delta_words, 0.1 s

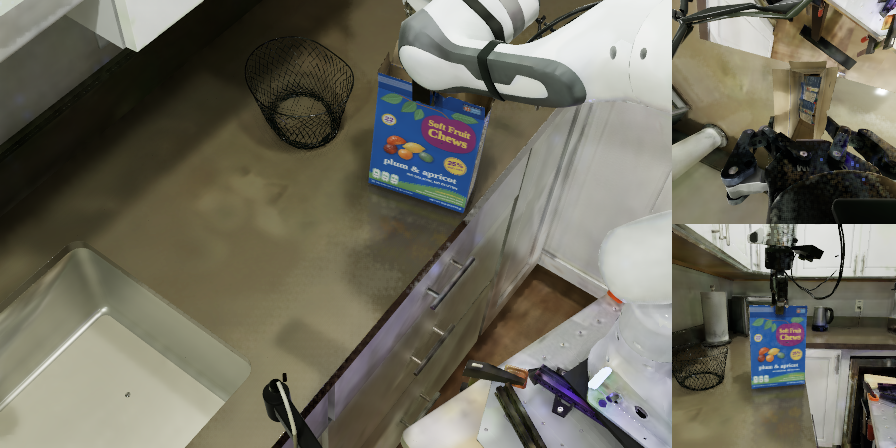R 154 963 960, 11 97 24, -36 26 -89, 86. Camera 1202, 0 81 58, 100 0 0

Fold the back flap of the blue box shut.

R right 1 down 18 away 5 tipaway 1 close 1
